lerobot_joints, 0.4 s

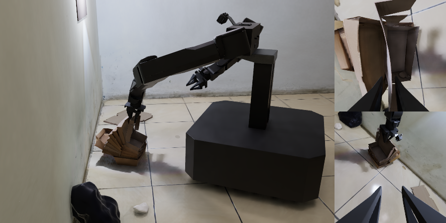R joints -26 70 73 -120 -20 -8 3, 318 -192 348, 61 67 -42, 78 -42 47, 35. L joints 70 -22 -106 62 56 -22 -51, 525 137 223, 19 3 -98, -96 -20 -19, 21. Camera -285 1665 903, 35 -87 -34, -93 -37 0
{"right_j1.pos": -25.5, "right_j2.pos": 69.9, "right_j3.pos": 73.2, "right_j4.pos": -119.7, "right_j5.pos": -20.0, "right_j6.pos": -7.7, "right_j7.pos": 2.7, "right_grip.pos": 35, "left_j1.pos": 70.0, "left_j2.pos": -21.9, "left_j3.pos": -106.5, "left_j4.pos": 62.2, "left_j5.pos": 55.6, "left_j6.pos": -22.3, "left_j7.pos": -51.2, "left_grip.pos": 21}

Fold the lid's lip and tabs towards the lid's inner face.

{"right_j1.pos": -25.5, "right_j2.pos": 69.9, "right_j3.pos": 73.2, "right_j4.pos": -119.7, "right_j5.pos": -20.0, "right_j6.pos": -7.7, "right_j7.pos": 2.7, "right_grip.pos": 36, "left_j1.pos": 70.7, "left_j2.pos": -25.9, "left_j3.pos": -104.2, "left_j4.pos": 66.3, "left_j5.pos": 55.8, "left_j6.pos": -21.9, "left_j7.pos": -49.1, "left_grip.pos": 22}
